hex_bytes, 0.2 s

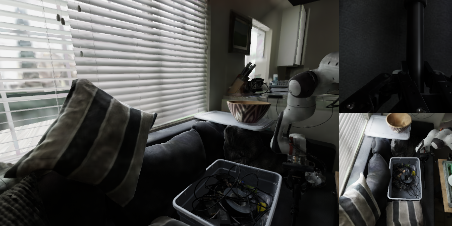R 693 669 807, -17 91 -38, -76 13 64, 25. Camera 392, -1 21 98, 100 3 0

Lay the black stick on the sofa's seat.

7EB83187D811803806FFF
